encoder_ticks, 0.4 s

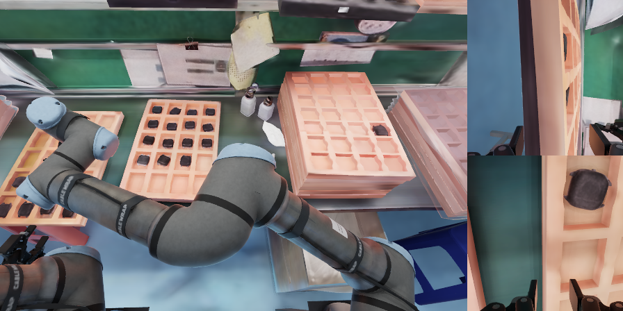R joints -24 -152 -36 -67 80 -113, 546 467 86, 26 16 -95, 3 98 17, 36. L joints 21 -114 -148 -64 27 59, 286 602 26, 97 -4 -25, 25 0 97, 66. Camera 83 1 774, 54 -3 -84, -3 -100 2
1771,314,1633,1291,2959,764,36,2284,748,360,1315,2355,2721,66

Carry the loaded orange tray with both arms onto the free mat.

1773,320,1632,1287,2957,766,36,2295,754,362,1298,2364,2734,66
